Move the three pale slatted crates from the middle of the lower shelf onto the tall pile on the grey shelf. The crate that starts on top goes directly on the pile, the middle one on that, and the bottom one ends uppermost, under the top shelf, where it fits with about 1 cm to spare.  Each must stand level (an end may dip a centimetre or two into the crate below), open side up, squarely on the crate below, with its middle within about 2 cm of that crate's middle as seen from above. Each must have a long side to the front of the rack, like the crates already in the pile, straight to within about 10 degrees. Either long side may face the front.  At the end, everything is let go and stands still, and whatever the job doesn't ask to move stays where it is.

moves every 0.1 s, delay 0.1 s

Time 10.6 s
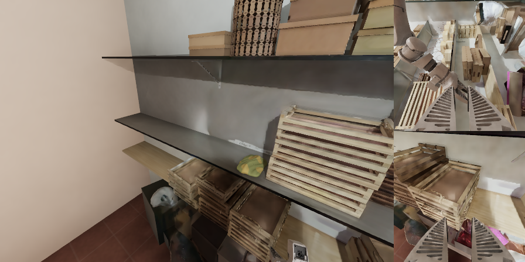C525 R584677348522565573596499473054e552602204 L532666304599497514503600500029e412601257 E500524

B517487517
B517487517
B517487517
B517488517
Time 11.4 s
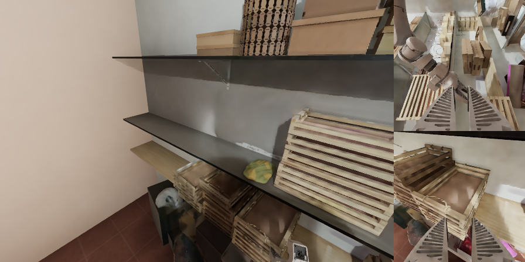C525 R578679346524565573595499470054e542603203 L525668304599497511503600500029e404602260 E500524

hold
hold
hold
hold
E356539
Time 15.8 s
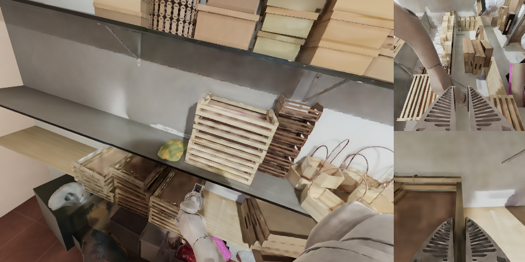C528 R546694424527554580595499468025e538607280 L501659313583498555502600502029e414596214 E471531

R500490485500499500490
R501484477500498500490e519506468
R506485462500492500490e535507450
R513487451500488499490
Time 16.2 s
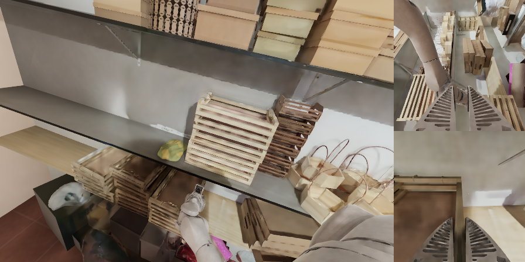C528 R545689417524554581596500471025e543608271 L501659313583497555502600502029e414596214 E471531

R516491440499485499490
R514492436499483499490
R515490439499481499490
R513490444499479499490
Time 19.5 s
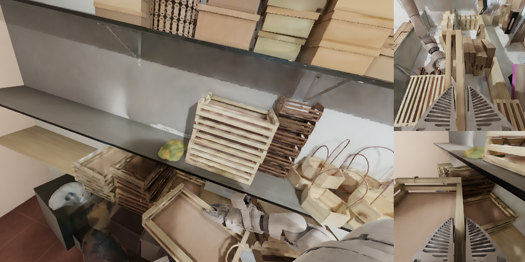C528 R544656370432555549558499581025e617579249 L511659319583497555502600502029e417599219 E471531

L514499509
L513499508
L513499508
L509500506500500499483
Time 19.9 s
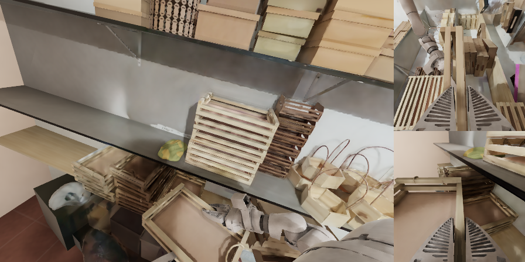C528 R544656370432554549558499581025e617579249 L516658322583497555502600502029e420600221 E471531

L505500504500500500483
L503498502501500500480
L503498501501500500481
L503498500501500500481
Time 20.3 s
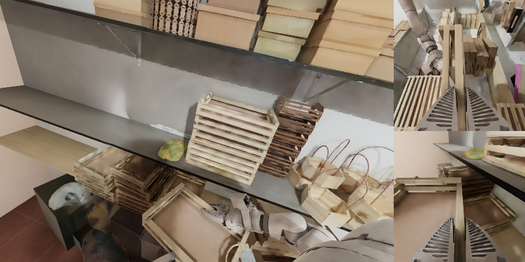C528 R544656371432554550558499581025e617579249 L518659323583497556502600501019e421601222 E471531

L502498500
L502498500
L503498500
L502498500
L502498500
L502498500
L502498500
L502498500
L502498500
L502498500
L502498500
L502498500
R500500499500500500514 L502498500
R500500499500500500509 L502498500
R500500499500500500508 L502498500
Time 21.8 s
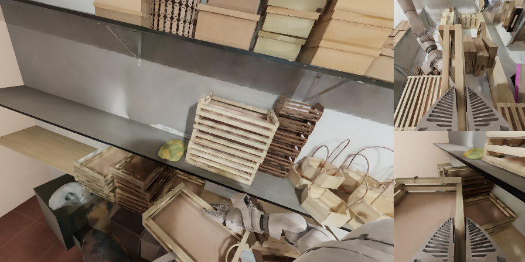C528 R544656371432554550559499581025e617579249 L518659323583497556502600502019e421601222 E471531

L502498500
L501498500
hold
R502500499500500500516
R503499498500500500516
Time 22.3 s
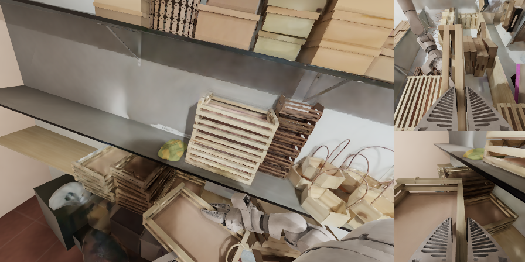C528 R543655370432554550558499581036e617579248 L518659323583497556502600502019e421601222 E471531

R512491492500500500509
R522483486
R531477476
R537473470
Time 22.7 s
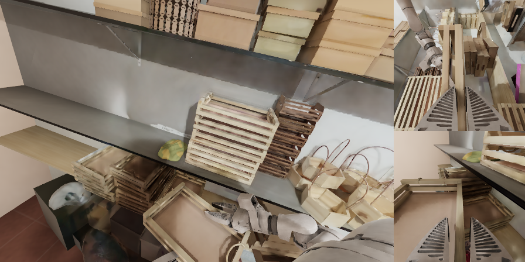C528 R548652368432554550558498581048e618576245 L518658324583497556502600502019e421601222 E471531

R543476469497504497500 L492500501
R547481471494507495500 L485499503
R551488471491510493500 L473499506500500501490
R554491472490512491500 L465498508
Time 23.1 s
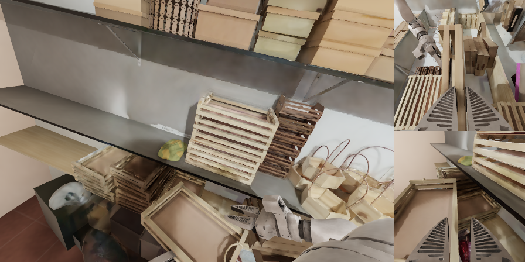C528 R567639357438559552563498578048e621561231 L515658324583497555502600502019e419600222 E471531

R553494475490513491500 L466489509500498502490
R551496476490513491500 L470480508
R537506482492511493500 L482461502500498500490
R524516487495509495500e493499490 L489449498499497500490
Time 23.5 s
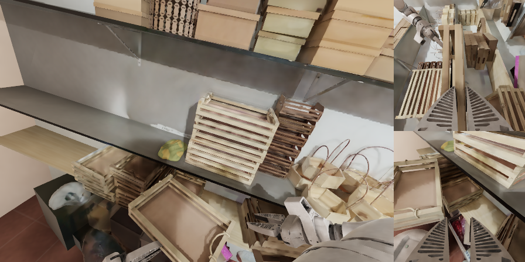C528 R587636349455571553575499566048e620549222 L503651328582498558500600503019e413596220 E471531

R510525494497508498500e492512494 L496439495500497500490
R503530499498507499500 L500442493499498500490e484479468
R500530502499506499500 L509442497499497500490e489483474
R501531502499506499500 L514443504500495501490
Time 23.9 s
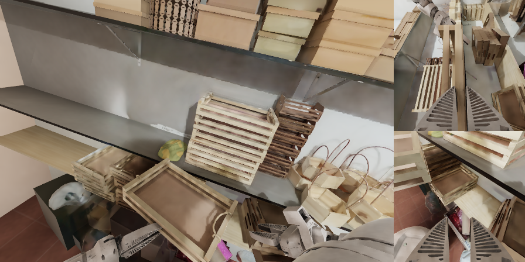C528 R591646346462575554582500558048e617552220 L501627329579499562500600502019e408590207 E471531

R501531502499506499500 L522442507500495500490
R501531503500505499500 L526443510500495499490
R492528507500506499500 L528440512501495499490
R484523513500506499500 L527439514501494499490
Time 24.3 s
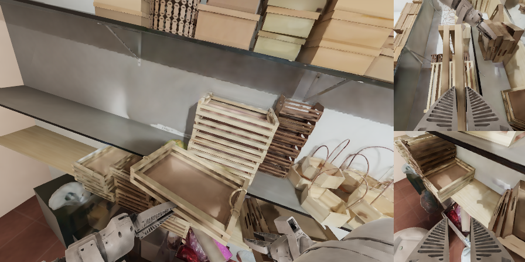C528 R590659346468576556586500551048e615559221 L509605333574500567499600501019e409589201 E471531

R471517518501506500500 L526437514501494499490
R463514522502506500500e484536510 L527437514501494498490
R459511524502506500500 L526435515501494498490
R459510526501507500500 L524434516502494499490
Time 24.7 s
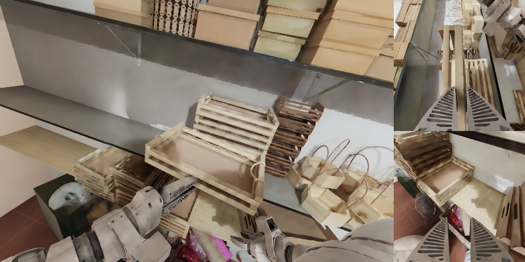C528 R578667352473576559591499542048e610570224 L521582338569500573499600500019e418596205 E471531

R458510526501507500500 L524433516502494499490
R456510526502506501500 L525434516502495499490
R457510526502506501500 L525433517502495499490
R460510527502507500500 L525433517503495499490
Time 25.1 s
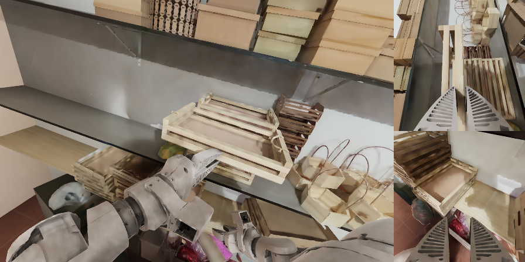C528 R561672360478575562594499534048e600585230 L533560343563501577499600500019e433606222 E471531

R460511527502507500505 L523443524503496498490
R460510527502507501505 L522456531502497499490
R460510527502507501500 L519479545e519485552
R460511526502507500500 L518491553e508482546
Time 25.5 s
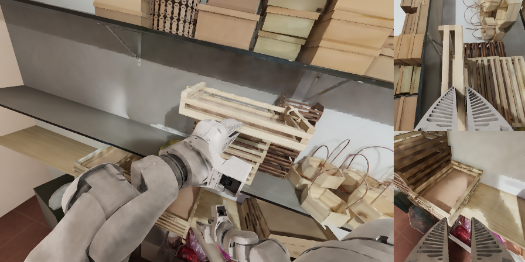C528 R544678369484574565597499525052e586598238 L542542354560499580499600501019e449606245 E471531

R466509522501506500500 L516501558
R471507519501505500500 L517501559
R483504512501503500500 L517502559
R493501507 L518501558
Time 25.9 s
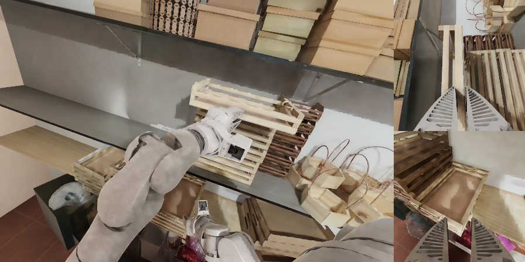C528 R531682376489573567598499517052e573605244 L549542377559499581500600501019e452598261 E471531

R500499504 L518502554e495468541
R500499502e494501500 L517502550e493465540
R500499502e494501500 L509501543
L507502534
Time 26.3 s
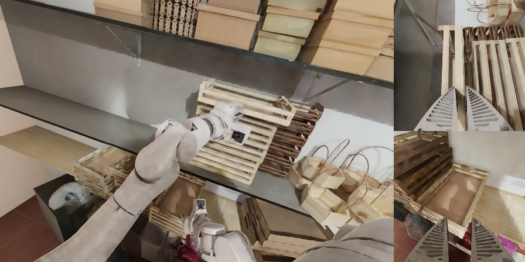C528 R530682377489573568599499517052e571605245 L556545398560499580500600501019e452587275 E471531

L507502525
L507503520e494478518
L504501514e490480516
L497500512
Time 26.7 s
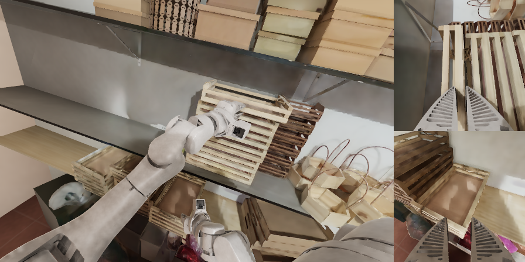C528 R530682377489573568599499517052e570605245 L559546406560499580500600501019e452580282 E471531

L497499507
L500500502
hold
L499499501
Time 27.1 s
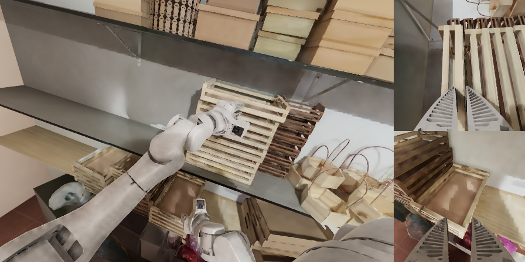C528 R530682377489573568599499517052e570605245 L559546409559499580499600502019e451577284 E471531

L499499501
L499499501
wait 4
L498503501
L497505501500500499490
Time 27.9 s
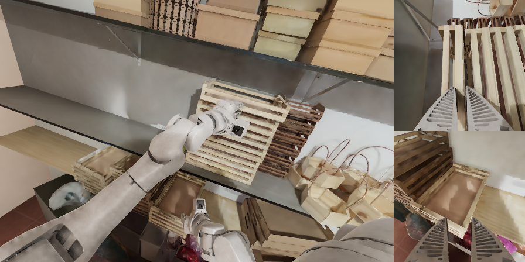C528 R530682377489573568599499517052e570605245 L558546409559499581499600502019e450577284 E471531

L498508501
L499509500e491496502
L501508499e489494504
L497504501
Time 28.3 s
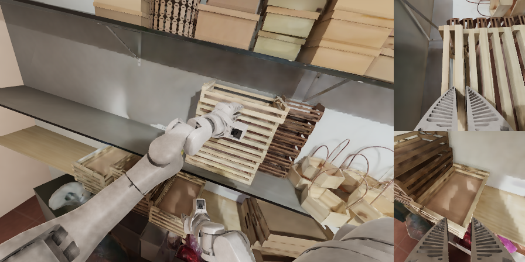C528 R530682377489573568599499517052e570605245 L558548409560498580501600502019e449577284 E471531

L497503501
L498502501
L499502500
L499502500
L499502500
L499502500
L499502500
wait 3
R503504507500503500500 L500501500500500500509
R506508514500506500500
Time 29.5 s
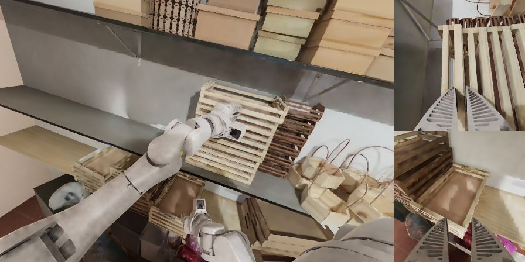C528 R530682378490573568599499516052e569606246 L558548409559498580501600503019e447576284 E471531

R511515530500511500500 L500501500500500500514
R515519543501515500500 L500501500500500500507e495494504
R515521550501517501500 L500500499e493493504
R514521551501518501500
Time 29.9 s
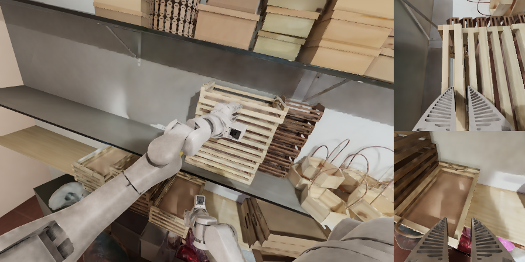C528 R536690389501574568600498500052e559608255 L558549409559497581501600502027e446576284 E471531

R513521552501518501500 L497500493
R512521551501518501500 L494500487
R510519545501514501500 L487499473
R506517539501509501500 L481499461
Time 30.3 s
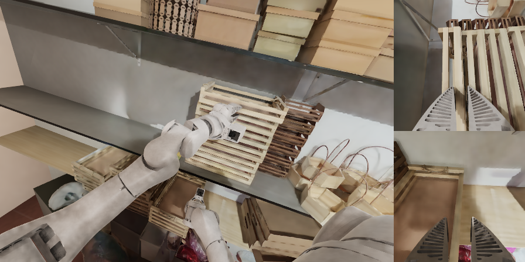C528 R543700405517574565597498478052e545609272 L556549406559498580500600502026e444576284 E471531

R506516531501505500500 L477501451e470522473
R505515525 L474502446e468522468
R505512520 L470509447500501500500
R506510516 L468516449
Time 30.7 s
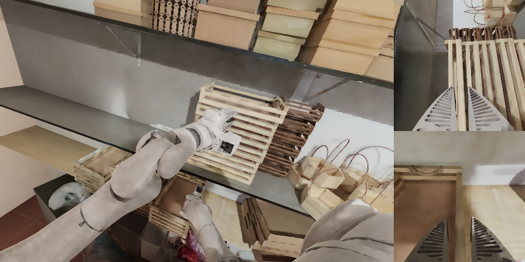C528 R545709418521574564595498470052e539606288 L546549386560498580500600503026e432586271 E471531

R504504511 L466527452500503500500
R503500506 L466533453500504500500
R502499504 L464539453500505501500
R502499502 L465539453500505501500
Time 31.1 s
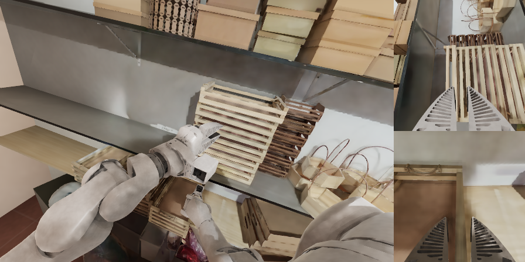C528 R546711421522574564595499470052e539605293 L532557367562496578501600504026e417591251 E471531

R502498502 L469537458499504501500
R502498502 L475533463499504500500
R502498502 L486520476
R501499501 L495512487
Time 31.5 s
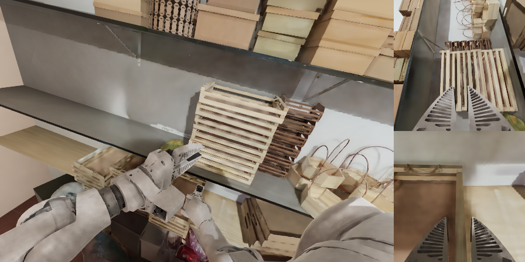C528 R546711421522574564595499470052e539605293 L519570353566496575501600504026e403587230 E471531

L500502494
L502499497
L502497497
L502497498
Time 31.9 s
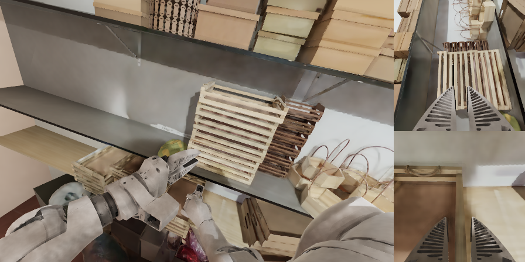C528 R546711421522573565595499469052e539605293 L518572351566497575500600503026e402585226 E471531

L502497498
L503497498
L502498498
L501498499
hold
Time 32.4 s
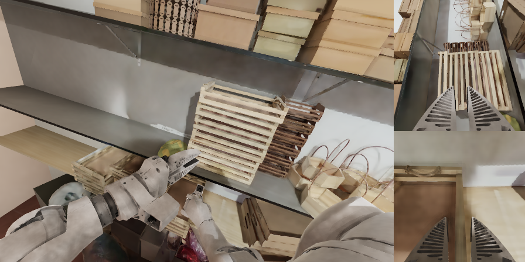C528 R546711421522573565595499469052e539605293 L519572351566497575501600503026e402585226 E471531

hold
hold
hold
R500500500500500500466 L496505495
R500500500500500500466 L492511491500502500500
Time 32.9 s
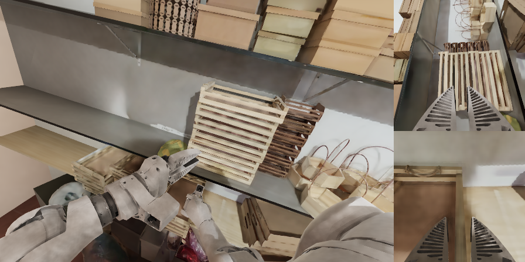C528 R546711421522573565595499469043e539605293 L519571350567496575501600504026e401584226 E471531

R500500500500500500467 L484525483499503501500
R500500500500500500479 L476536478499504501500
R500500500500500500479 L472544474498505501500
R500500500500500500479 L471546473497505501500
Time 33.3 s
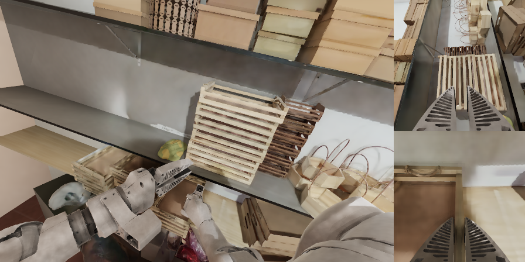C528 R546711421522573565595499469022e539605293 L514577344570495571502600505026e397579219 E471531

R500497498 L471546472498504501500
R500495495 L470545472498504501500
R500489485500498501490 L471545472498505501500
R500485476500497501490 L471544473499505501500
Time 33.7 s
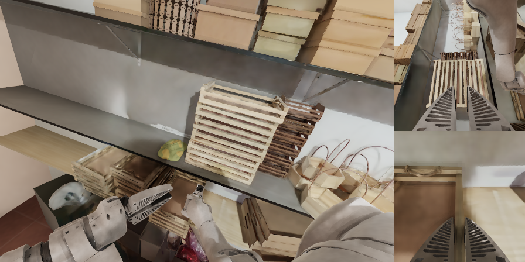C528 R547709420522573565595499470022e540606289 L501594331576495565503600504026e391568211 E471531

R504484460500492500490 L478546476499504501500
R506485449499488500490 L485548480498503502500
R511486440499485500490 L496549485498502501500
R513486437499483500490 L504549490499502500500e515530501
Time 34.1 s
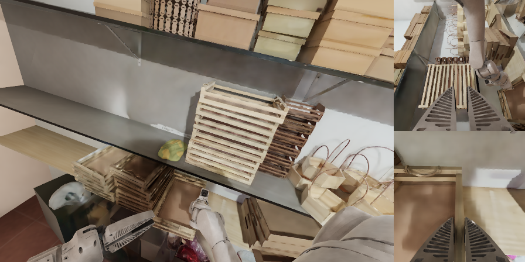C528 R549701406513572568598499481022e551609270 L494612322579497561502600502026e392567209 E471531

R513484440499480499490 L508549492e517533504
R512482445499478499490 L509549491499501499500
R510477454499476499490 L508549492500502500500
R510474461499474499490 L507548494
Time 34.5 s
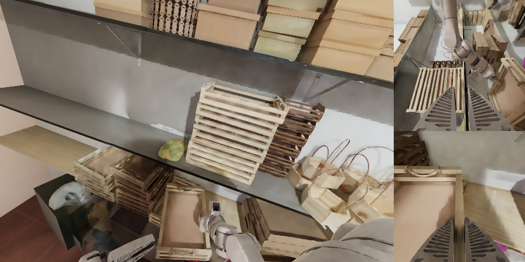C528 R553693385493572569599499510022e575605249 L497632317581497558502600502026e397578211 E471531

R506470466499472499490 L508547494500501500500
R503468469499471499490 L508548494500501500500
R492459477500470499490 L506542497500501501500
R483452484500470499490 L505536499
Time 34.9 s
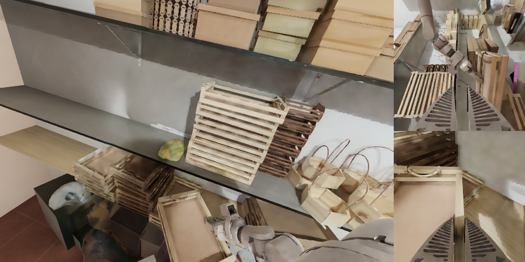C528 R555680374468573561588499547022e601593245 L501651313583497556503600501026e404588217 E471531

R476448489500472500490e538472525 L502521500
R474448492499473500490e531476531 L501511501
R480464494499480500490 L500504502
R487478496500488500490 L500503501
